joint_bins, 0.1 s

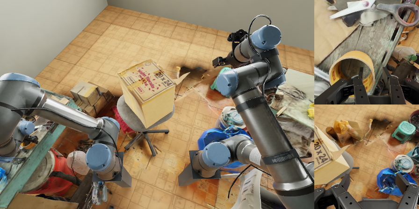R joints -71 -55 -112 -75 82 15, 383 -332 550, 48 1 -88, 2 -100 0, 87. L joints -6 -129 -109 -32 90 84, 188 837 31, 0 0 -100, -1 -100 0, 39. Camera -197 31 1132, 52 -4 -85, -3 -100 3

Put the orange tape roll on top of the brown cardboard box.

128 128 128 128 128 128 255 128 128 128 128 128 128 104
